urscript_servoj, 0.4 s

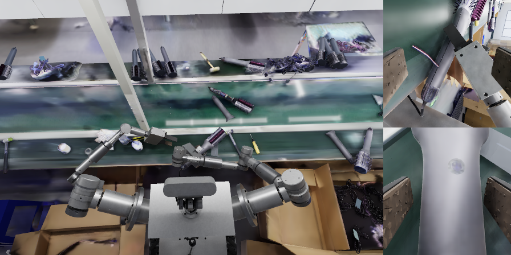R joints 151 -115 -137 -73 -1 125 116, 358 -77 31, 51 -50 -70, -75 -66 -7, 62. L joints 64 80 -65 -94 -92 61 -27, 391 105 110, -11 -88 -46, -5 -46 89, 73. Camera -130 -6 1287, 46 -1 -89, -3 -100 -1
servoj([2.6428, -2.0076, -2.3977, -1.2751, -0.0117, 2.1752, 2.0241]) # right
rq_move(51) # right
servoj([1.1132, 1.3981, -1.1364, -1.6389, -1.6140, 1.0651, -0.4656]) # left
rq_move(15) # left

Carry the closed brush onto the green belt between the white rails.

servoj([2.6454, -2.0384, -2.4270, -1.2212, -0.0943, 2.1867, 2.0119]) # right
rq_move(255) # right
rq_move(14) # left
